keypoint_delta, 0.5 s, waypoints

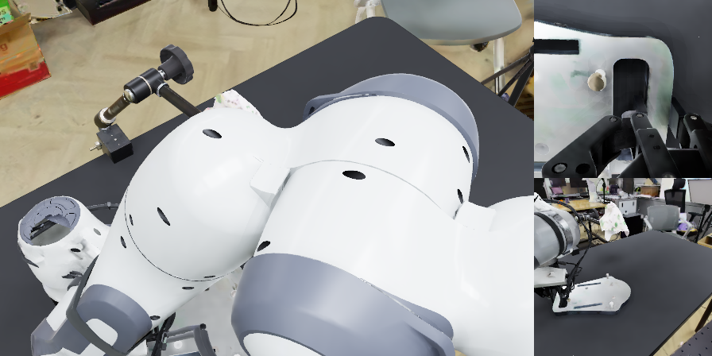R -245 869 340, 0 100 0, -99 0 -16, 22. Camera 883, 0 80 60, 100 0 0

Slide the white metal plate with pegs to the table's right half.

R505464500480500497524500504
